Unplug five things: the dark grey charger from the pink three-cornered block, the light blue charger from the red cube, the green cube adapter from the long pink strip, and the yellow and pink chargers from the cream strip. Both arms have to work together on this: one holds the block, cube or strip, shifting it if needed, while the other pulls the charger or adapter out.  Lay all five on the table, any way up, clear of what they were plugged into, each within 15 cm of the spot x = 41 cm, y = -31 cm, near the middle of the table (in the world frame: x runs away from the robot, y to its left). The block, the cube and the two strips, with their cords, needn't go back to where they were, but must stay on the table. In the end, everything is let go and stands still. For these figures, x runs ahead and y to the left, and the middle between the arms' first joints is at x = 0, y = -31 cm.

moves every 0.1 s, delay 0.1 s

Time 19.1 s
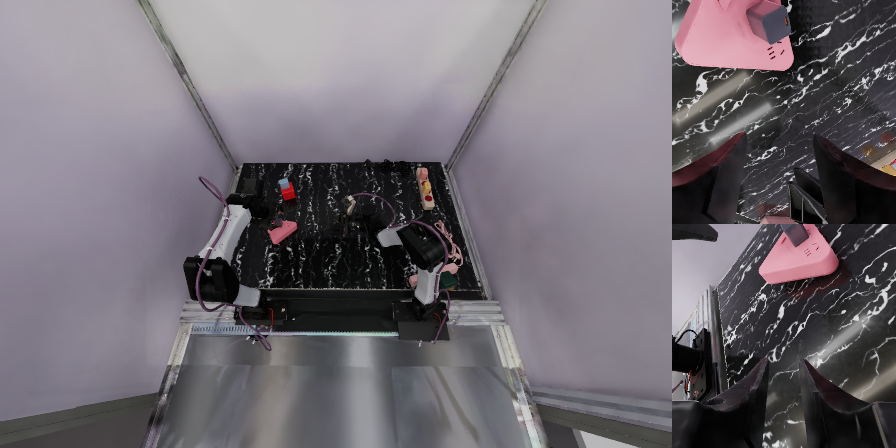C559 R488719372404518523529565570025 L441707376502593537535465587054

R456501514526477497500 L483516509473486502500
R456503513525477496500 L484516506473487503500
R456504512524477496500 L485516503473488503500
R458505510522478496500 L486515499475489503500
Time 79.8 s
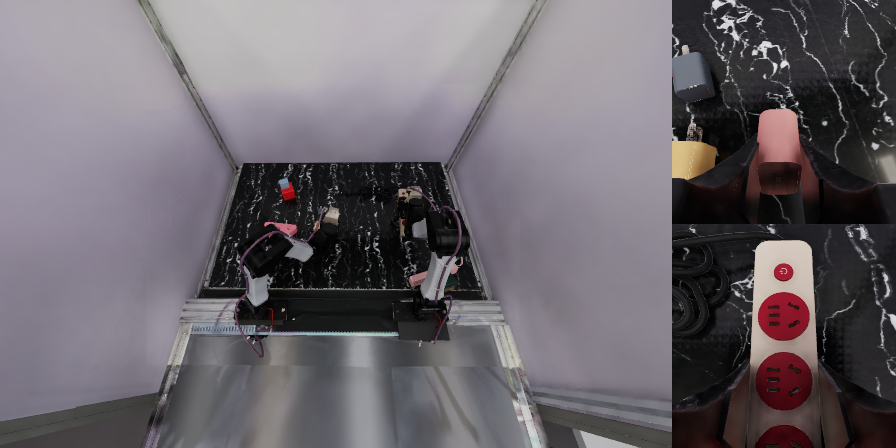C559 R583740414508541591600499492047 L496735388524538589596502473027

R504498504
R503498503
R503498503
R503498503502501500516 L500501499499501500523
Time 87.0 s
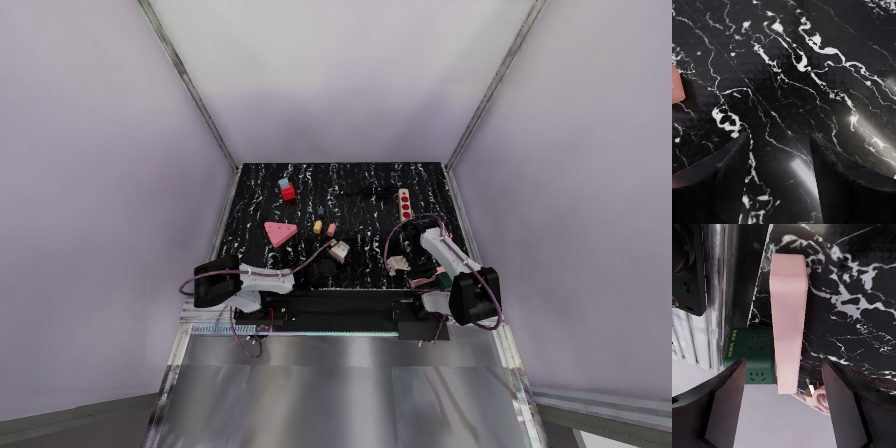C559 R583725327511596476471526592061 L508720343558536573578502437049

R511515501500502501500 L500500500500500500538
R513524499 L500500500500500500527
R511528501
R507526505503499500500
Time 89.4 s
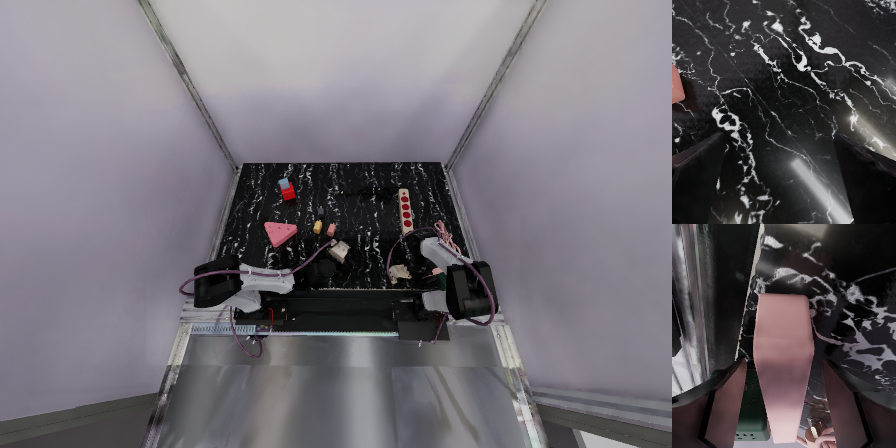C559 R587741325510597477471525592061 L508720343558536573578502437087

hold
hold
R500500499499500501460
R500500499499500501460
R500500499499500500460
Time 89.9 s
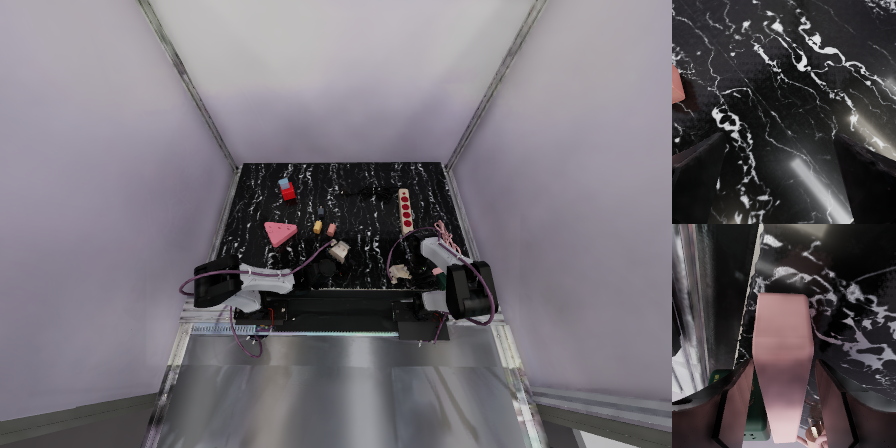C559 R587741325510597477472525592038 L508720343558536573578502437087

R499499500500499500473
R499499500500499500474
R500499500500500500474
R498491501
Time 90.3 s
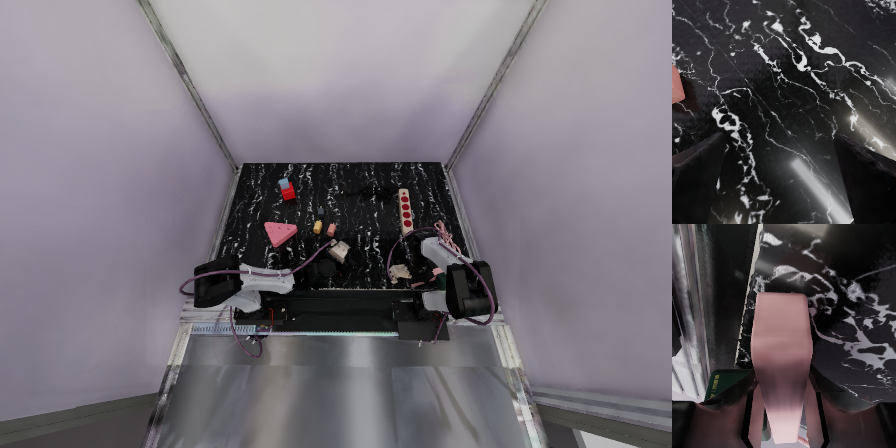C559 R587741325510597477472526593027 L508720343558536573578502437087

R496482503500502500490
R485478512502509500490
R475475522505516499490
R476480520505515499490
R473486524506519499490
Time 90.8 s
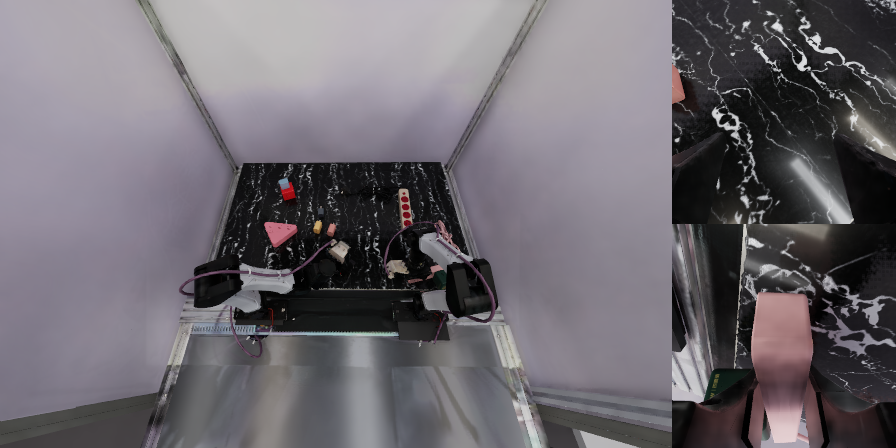C559 R583737328508597477478524594027 L508720343558536573578502437087

R471488525507523498490
R476490523506520498490
R472491527508522498490
R470491529509524499490
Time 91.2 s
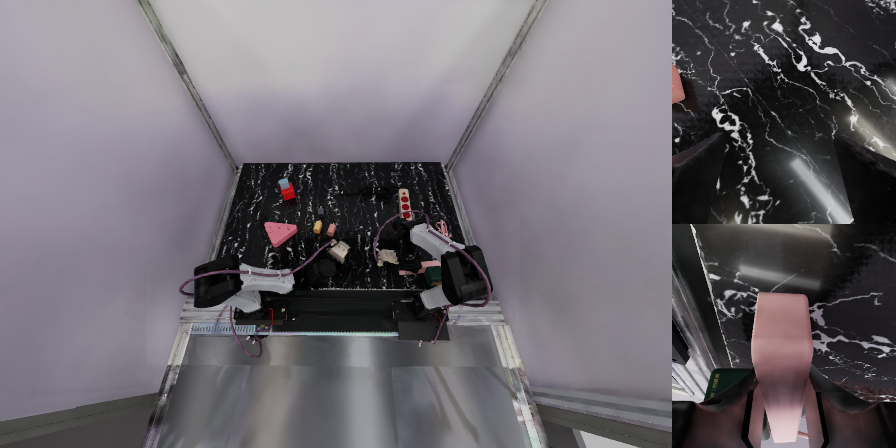C559 R576735334507597479493522597027 L508720343558536573578502437087

R474491525507520499490
R470492528508522499490 L509502498
R468493529509524499490 L518505495
R473493524507520499490 L518504496
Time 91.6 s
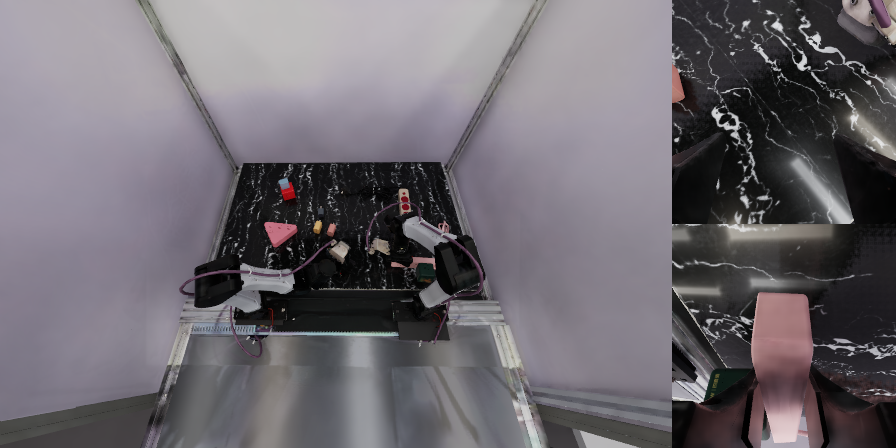C559 R570735341505598482511517598027 L509721343558537573577503437087

R473493525508521499490 L529498495
R473493524508521499490 L538491496502497494500
R473493523507521499490 L543491496502496494500
R471495525508520499490 L544495493501496495500
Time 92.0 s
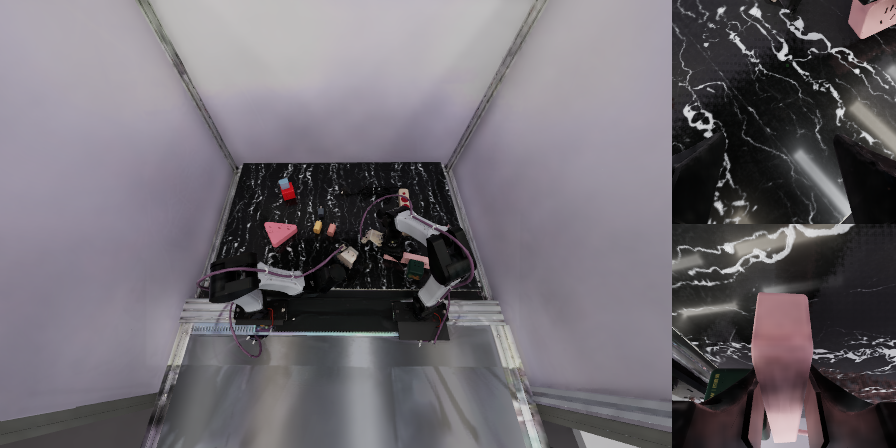C559 R563735348504599487529512595027 L516726339559540571575505435087

R472495524508519499490 L543496494501495495500
R473495523507519500490 L542496495501495495500
R474496523507518500490 L541498495502495496500
R477496521507517499490 L536499496501496496500
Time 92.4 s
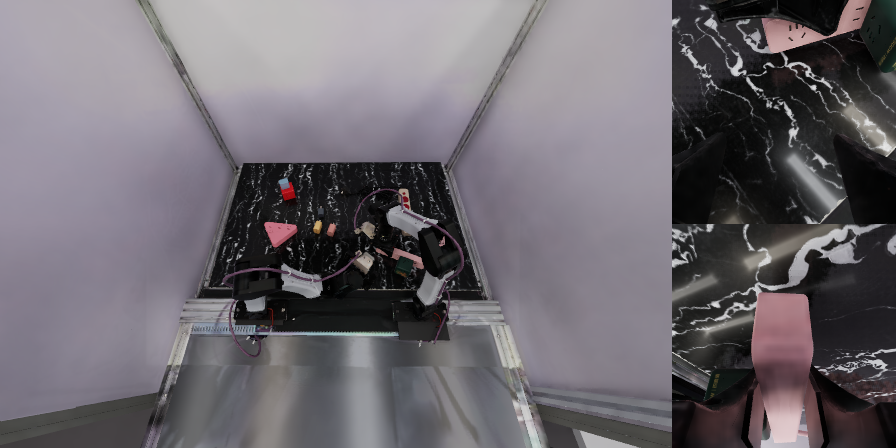C559 R556736353503599490544508590027 L530728335559539570575504434087

R479496519507515499490 L531497497501495497500
R483495515506510499490 L521494500501496497500
R485496514506509500490 L517493500501496497500
R487496513506507500490 L513496500501496499500
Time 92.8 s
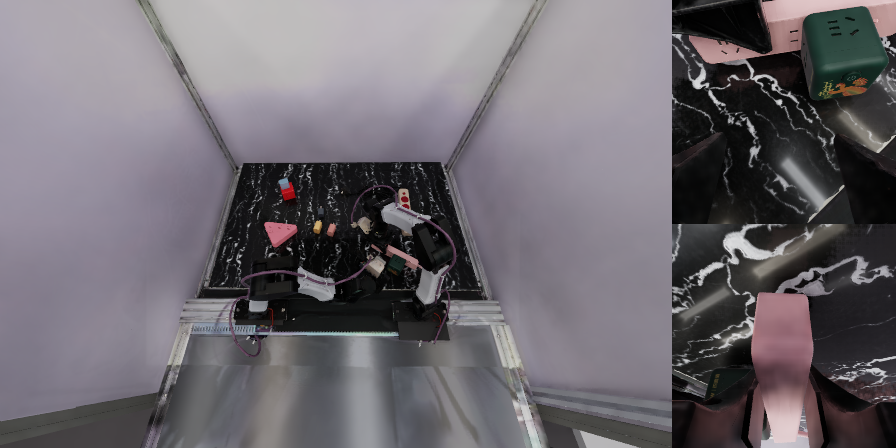C559 R552737357503600492554505584027 L539730333560537571576502435087

R487497513505507500490 L514497500501496499500
R486497513505506500490 L513498499501496500500
R486496513505505501490 L510497500501497500500
R488497512505504501490 L509497501501496500500
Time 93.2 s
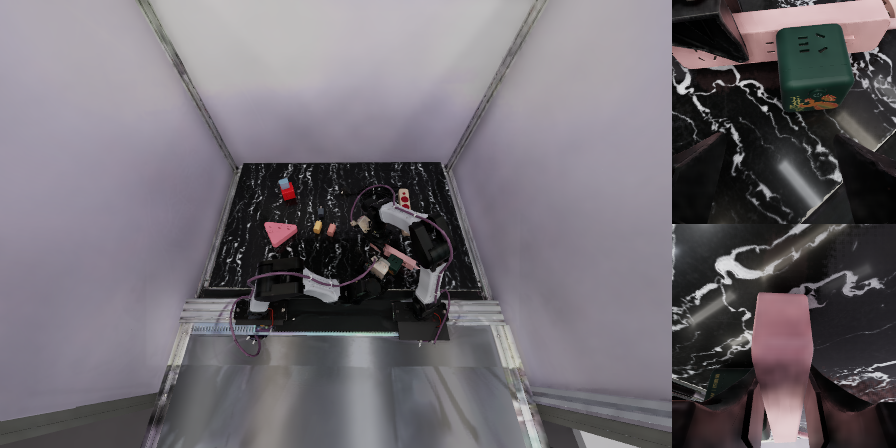C559 R551739358504600493559503581027 L543731332560537571576502435087

R489497510505503501490 L509497502501497500500
R490498510505502501490 L510498501501497500500
R490498509505502501490 L508498501501497500500
R491497508504501501490 L505497501501497501500
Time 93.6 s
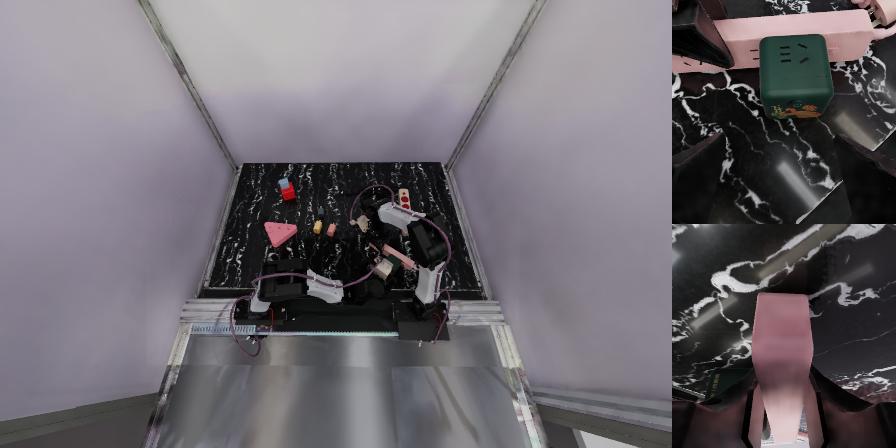C559 R550740359504600494561502579027 L545731331560537571576502435087

R491497508504501501490 L503495502501497501500
R491497508504501502490 L501494503501497500500
R491497508504501502490 L501494503501497500500
R491497508504501502490 L501495503501497500500
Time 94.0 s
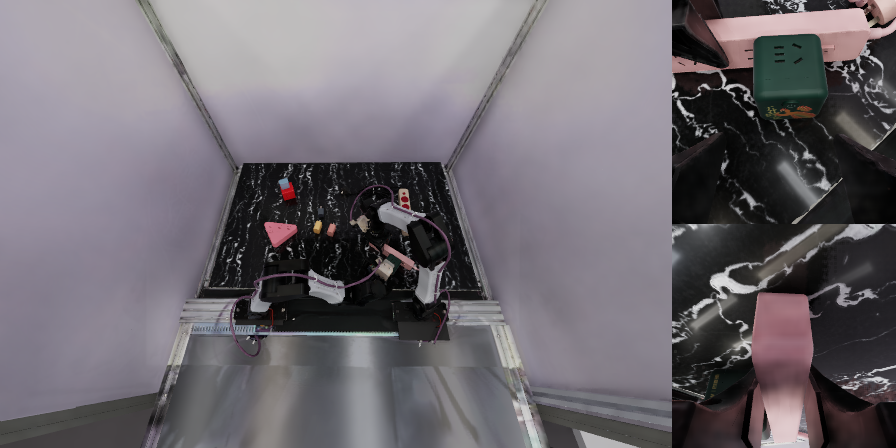C559 R550740359505600494561502579027 L546732331560537571576502435087

R491497508504501502490 L501495503501497500500
R491497507504501502490 L501496502
R492497507503500502490 L499500501
R494497506503500502490 L499502500
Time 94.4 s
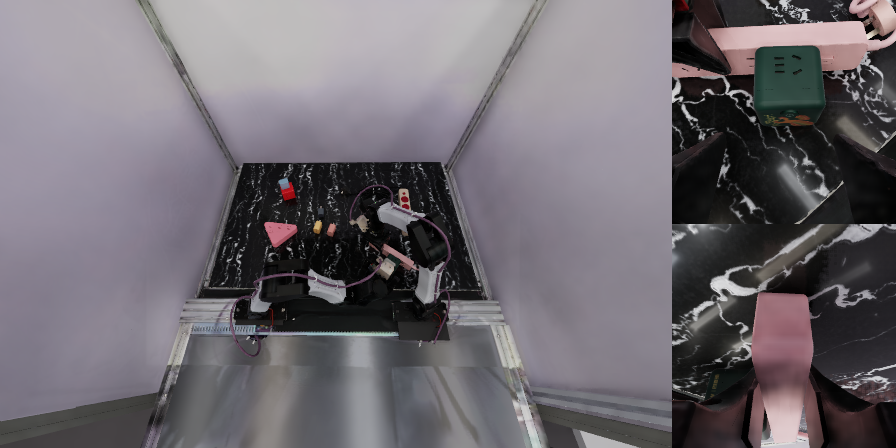C559 R549740360505600496561500579027 L547730332558536573578502437087

R496497505
R498499502
hold
hold
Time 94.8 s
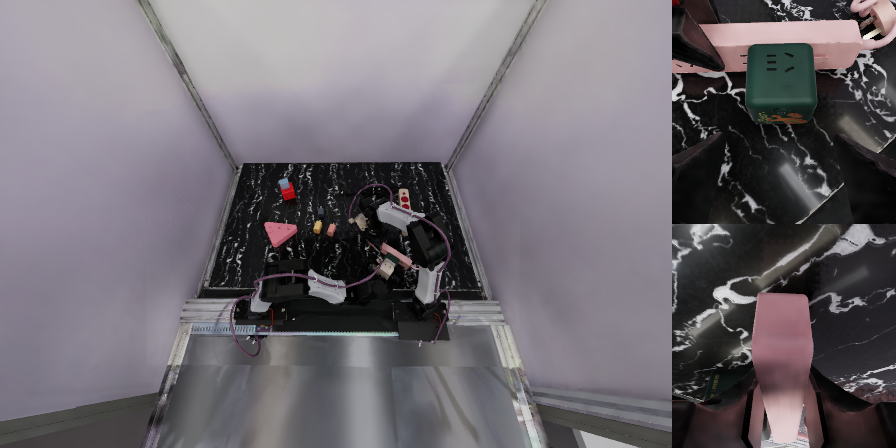C559 R548739361504600498562499579027 L546730332557536574578503438087

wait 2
L504502510500499500500
L507505520500497500500
L513508526
L513509528
L512508526
L509503517
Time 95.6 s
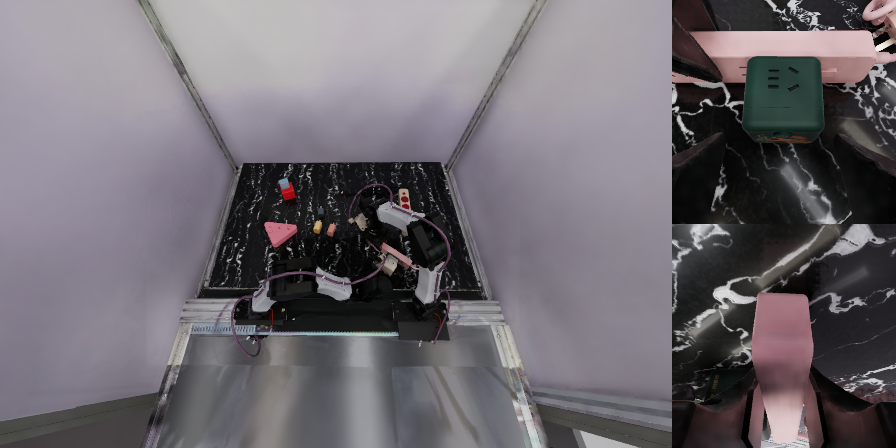C559 R548739361504600498562499579027 L550734337554537576580503441087

L511500512500501499500
L511498511
L511499513
L508502514
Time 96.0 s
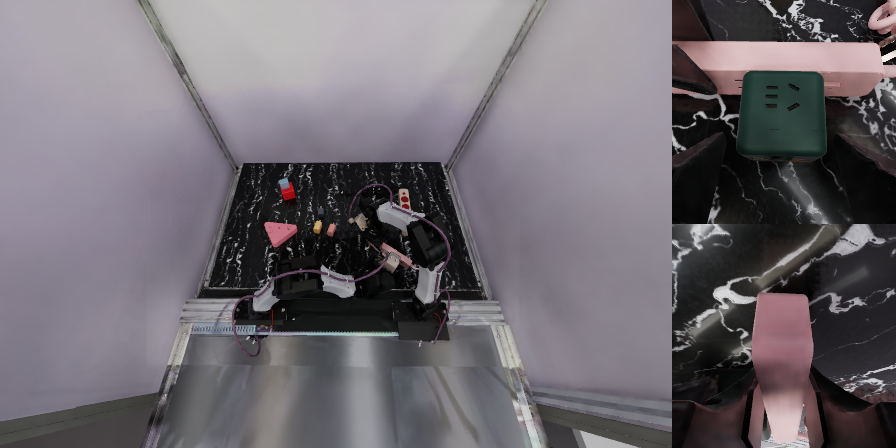C559 R548739361504600498562499579027 L553735340554537576581502441087

L505502513
L506501511
L508499511
L508499510
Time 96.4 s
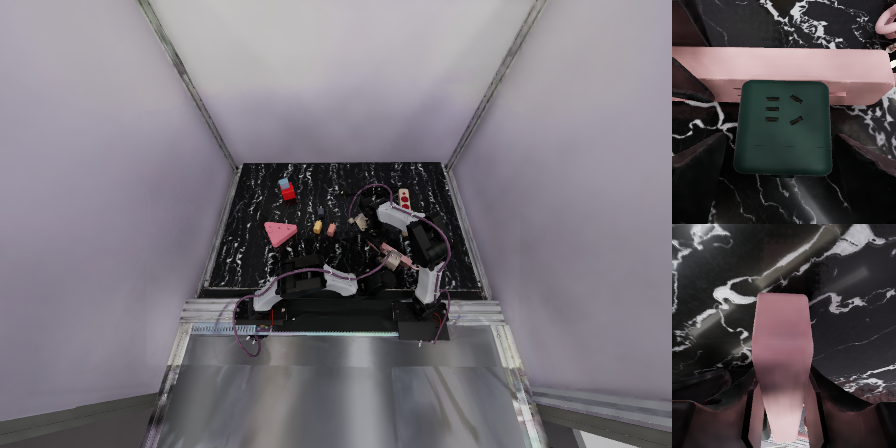C559 R548739361504600498562499579027 L554737342553537576581503442087

L506498510
L503498508
L503497507
L503497506
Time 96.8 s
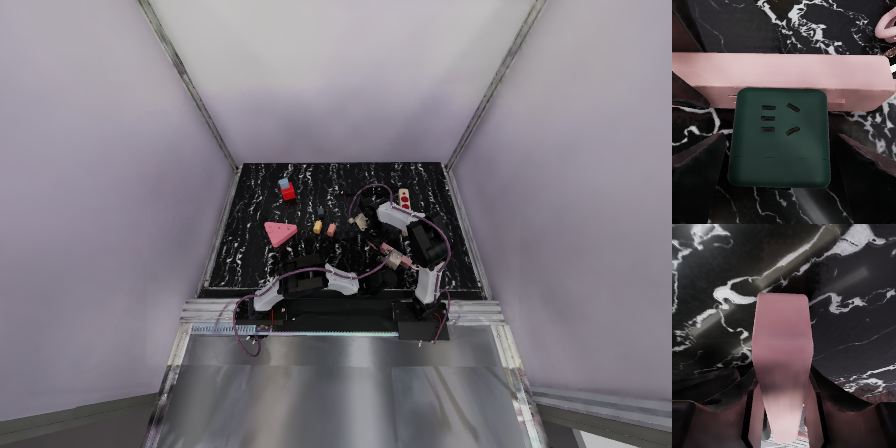C559 R548739361504600498562499579027 L555738343553537576581503442087

L503496506
L502497506
L502497504
L502497501
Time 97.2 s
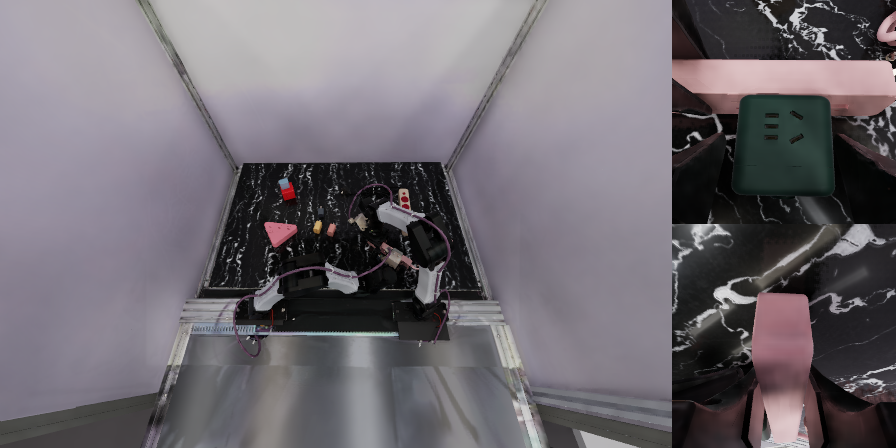C559 R548739361504600498562499579027 L555737344554537575581503441087

L502498499
hold
hold
hold
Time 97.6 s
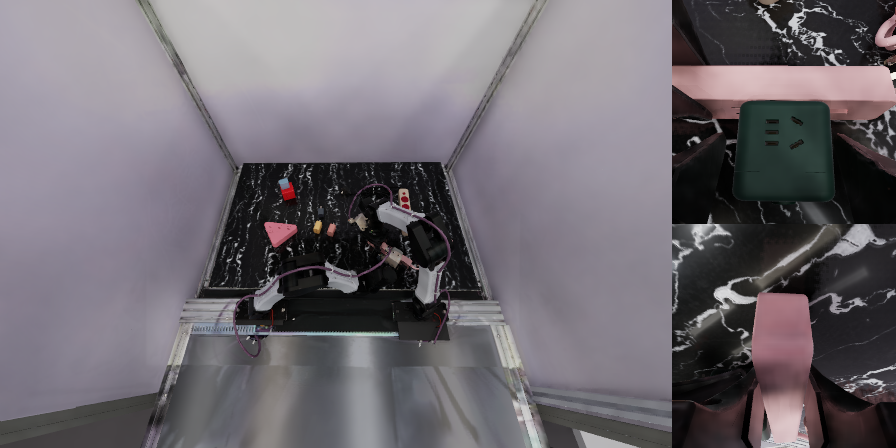C559 R548739361504600498561499579027 L556737345555537575580503440087

hold
L501500498500500500460
L502500497500500500460
L502500497500500500460
L500501498500499500460
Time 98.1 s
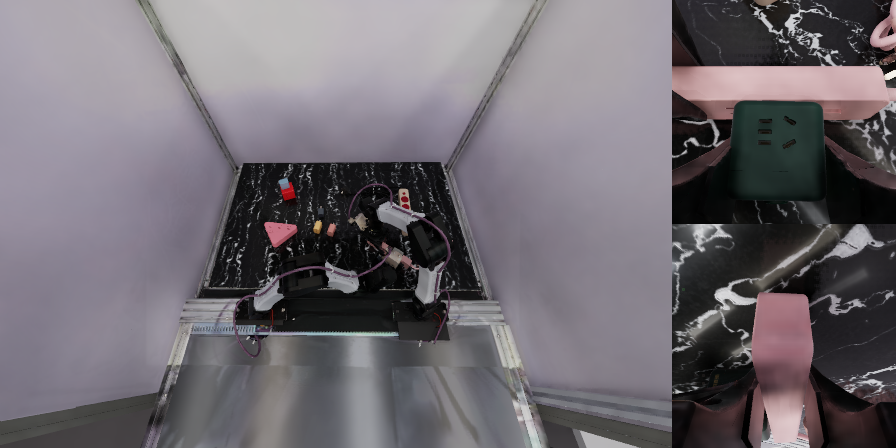C559 R548739361504600498561499579027 L556737344555537575580502440058

L500501498500499500460
L500501498500499500460
R502500501500500499490 L497500494
R504500503501499498490 L493500489
R505499505502498497490 L489499485
R507499508503497496490 L485499482
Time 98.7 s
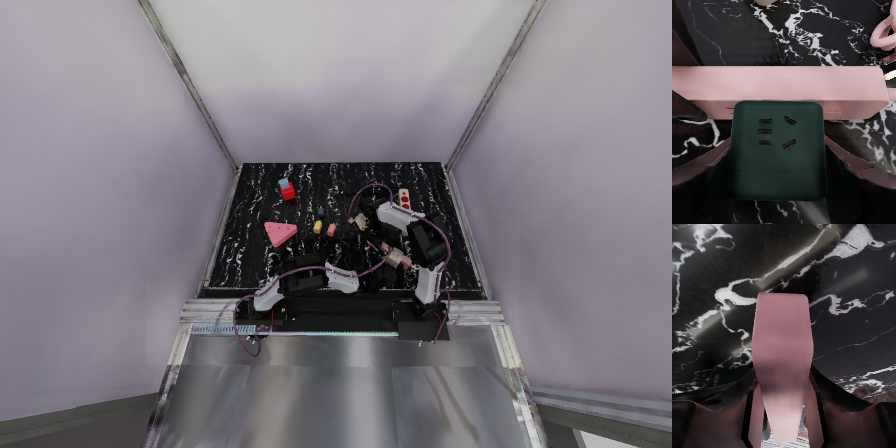C559 R548739361503600498561500579027 L556737344555536575580502440058

R509499510504496495490 L482498478
R511499512505496494490 L480498475
R513499514506497493490 L481498477
R517499517507496492490 L482498477
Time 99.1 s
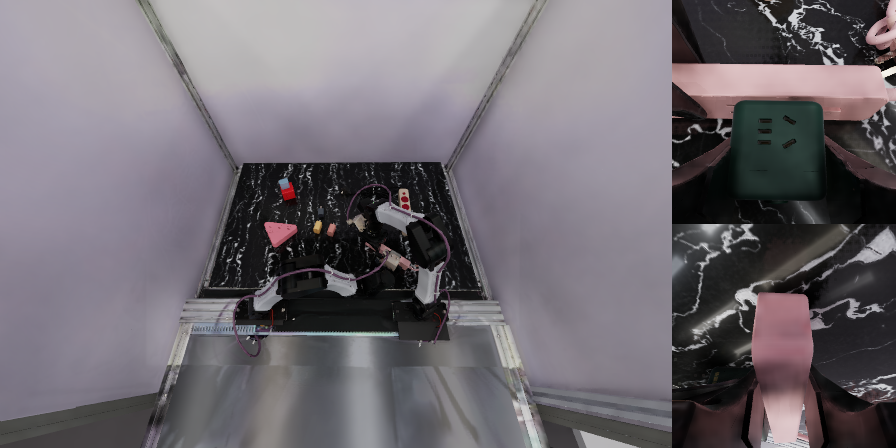C559 R545739359501600495560503580027 L554736342555535576581502441058

R519499519508496491490 L484497477
R517499517507497493490 L485497481
R516499514505498493490 L485496486
R516499512505498493490 L484496489
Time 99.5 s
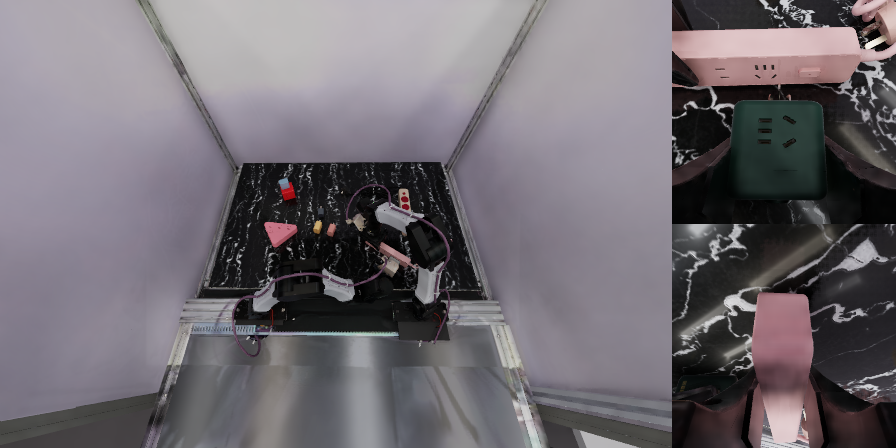C559 R546739362503600500558498581027 L552737336556535575580502440058

R516498511504498493490 L483496490
R516498511504498493490 L484496491
R516498510504499494490 L485495493
R515499510504499494490 L487495495
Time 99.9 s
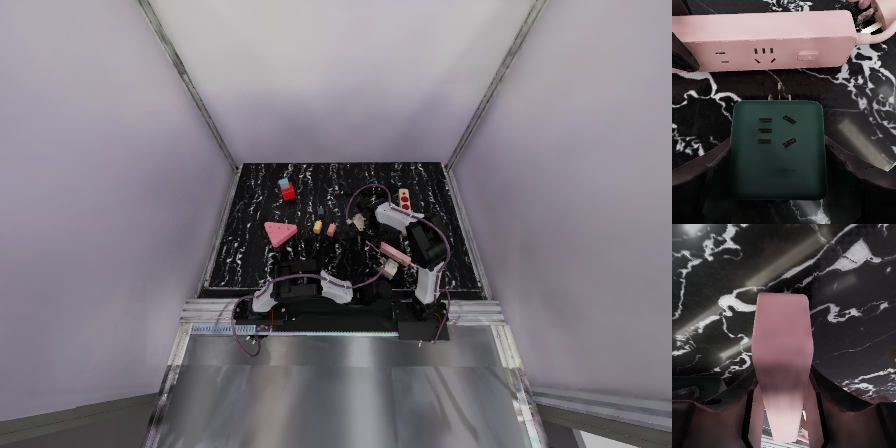C559 R547739362504600501557497582027 L550737334556535575580502440058

R515499509503499494490 L488495497
R515499508503499494490 L488495497
R515498508503499494490 L488495497
R513499507503500495490 L488495497
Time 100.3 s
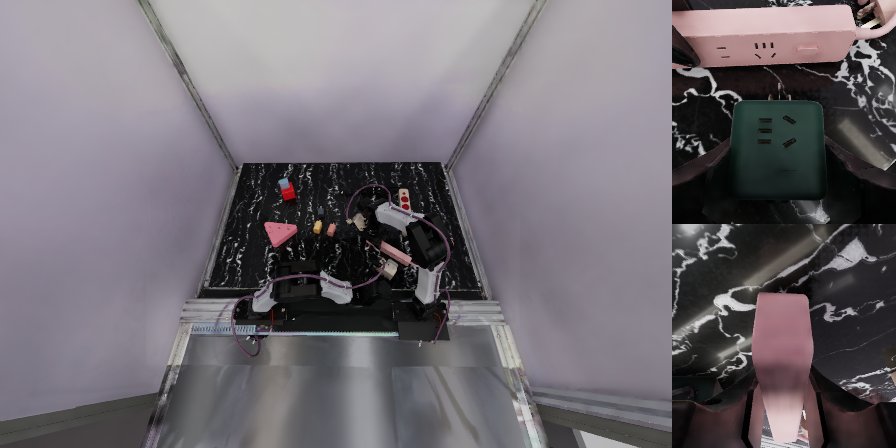C559 R547739363505600502557496582027 L550737334556536575580502440058

R510499505502500496490 L490496498
R505499502 L494496500
R502500500 L498496501
L500496502
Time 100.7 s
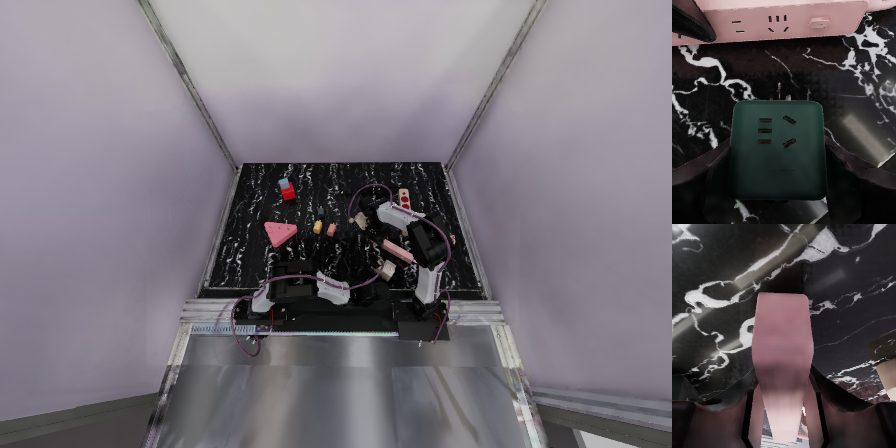C559 R550739365509600504556491582027 L547736333555537575580504440058

L501496501
L502496501
L502496501
L502497501
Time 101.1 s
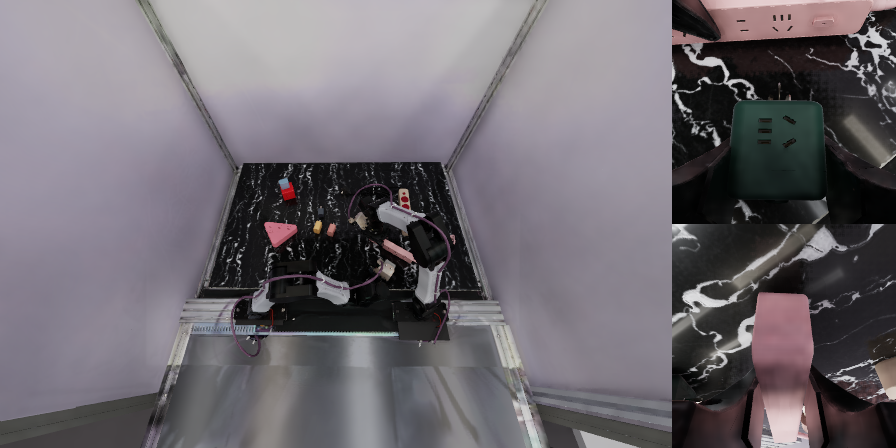C559 R550739365509599505556491582027 L547736333554537575580504441058

L502498500
L502498500
L502498500
L502498500
L502498500
L502498500
L502498500
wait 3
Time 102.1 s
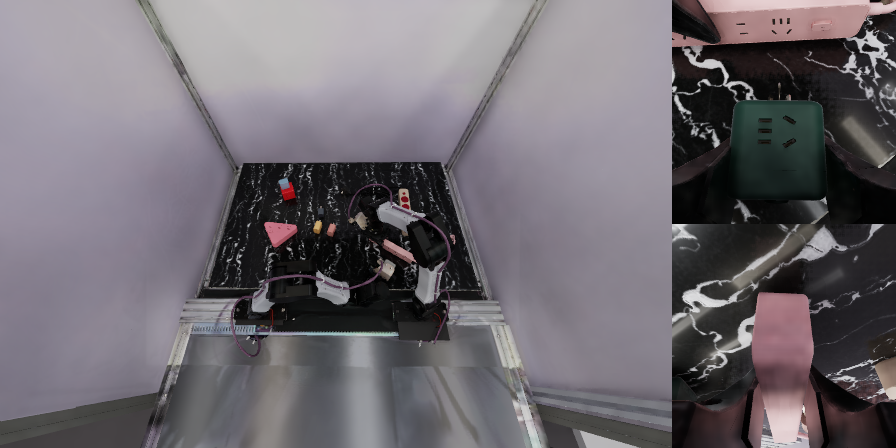C559 R550739365509599505556491582027 L547735333554537576580503441058

R500504499496503503490 L495492502
R500508499492507507490 L490485503
R499508499492507507490 L477481507
R498507499493505505490 L466481509500502501490
R495506497495502503490 L464490511500502503490
R494505497496500502490 L461496514500503504490
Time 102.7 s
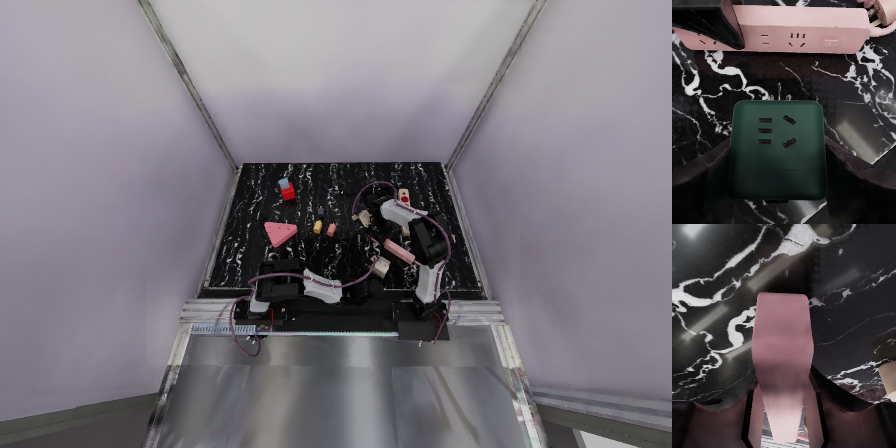C559 R552740366505600501561496579027 L541728333555534576581500441058

R494505497497500502490 L462499514500504504490
R494505497497500502490 L458500513500505504490
R495504497497500502490 L470500510500505503490
R495503498 L472498510500505502490
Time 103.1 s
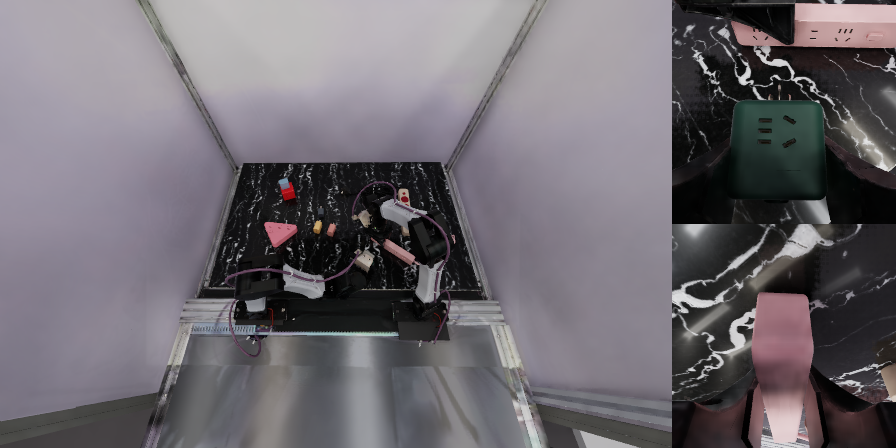C559 R552740366505600499561498579027 L527725338555535576581501441058

R496501499 L471499510500505502490
R497500499 L462502511499506504490
L470503510499505503490
L473501512500506503490
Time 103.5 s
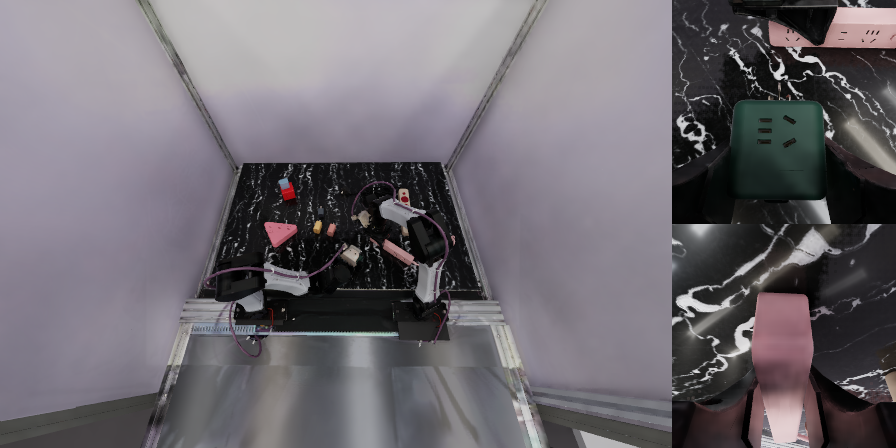C559 R551741366503600498561500579027 L517722342556534576581500441058

L473503514500507504490
L465505518499507505490
L474504515499506504490
L480502517499508504490
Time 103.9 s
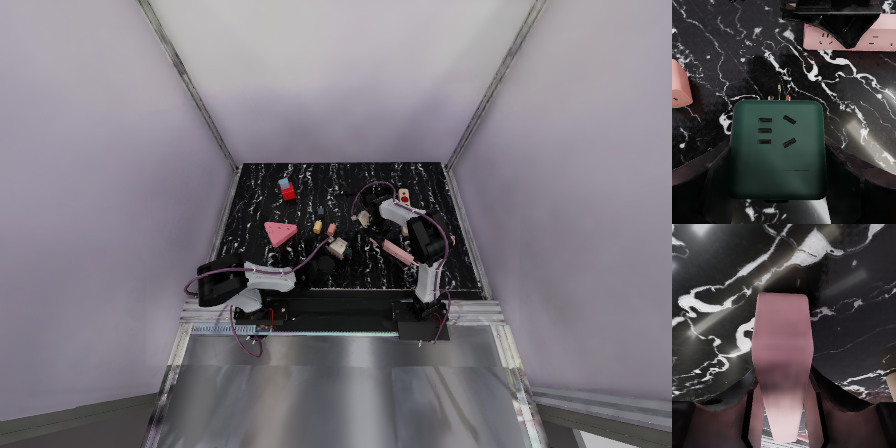C559 R551741366503600498561500579027 L506719348556533576581499441058

L484506520499510506490
L478509527498510507490
L483511520498509507490
L492510520497510506490
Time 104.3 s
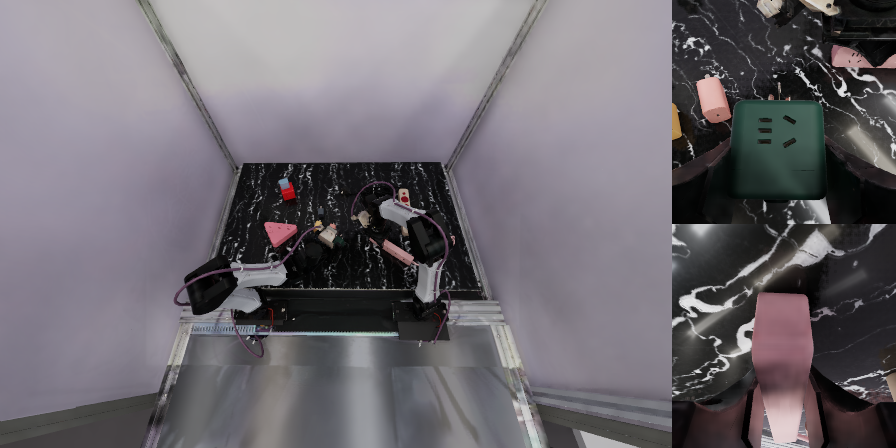C559 R551741365503600498561500579027 L499716358556531576581499441058

L500509523497511506490
L501507533497511506490
L504505529498509505490
L512503529498510504490
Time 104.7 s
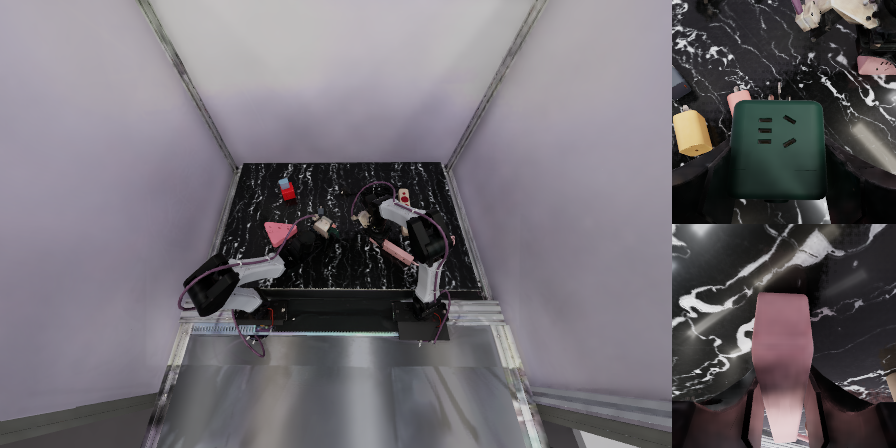C559 R551741365503600498561500579027 L495715368557533575580500440058

L517504529498511504490
L518503539497510504490
L513505532498508503490
L514506531498508503490
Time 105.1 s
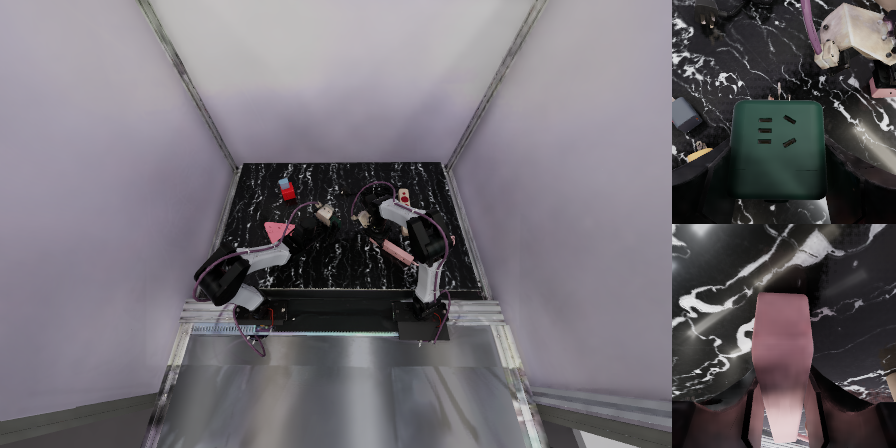C559 R551741365503600498561500579027 L498713378559533573578500437058

L515508531497509503490
L518506540497509503490
L514507533498508503490
L514511531497508503490
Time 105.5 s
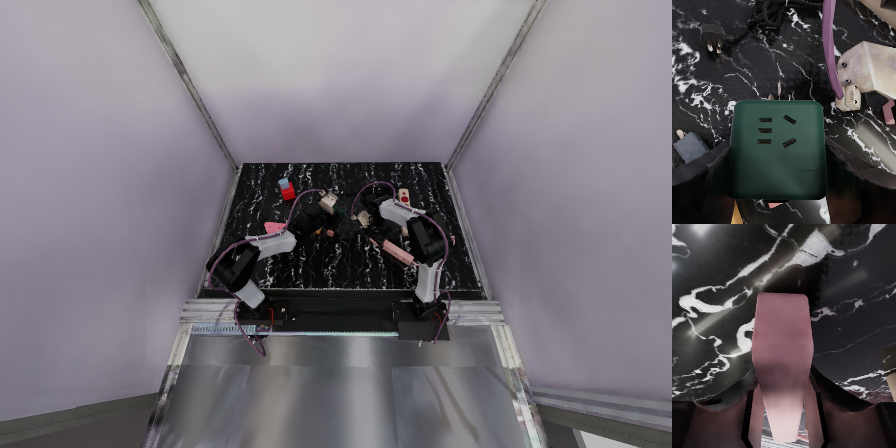C559 R551741365503600498561500579027 L501711390561533572576500435058

L515516531497508503490
L517518540497508503490
L512518532497507503490
L510526529497507503490
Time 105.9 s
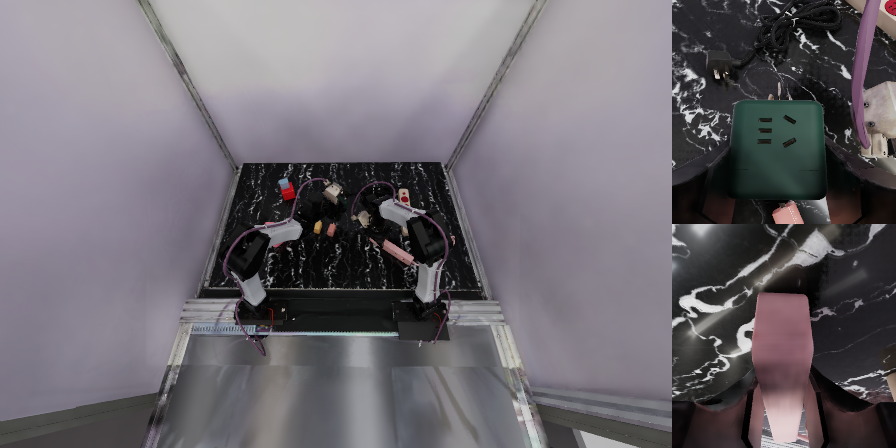C559 R551741365503600498561500579027 L505711400563533570575500433058

L511533527497507503490
L513535529497507502490
L510541524498506502490
L507539517499506501490
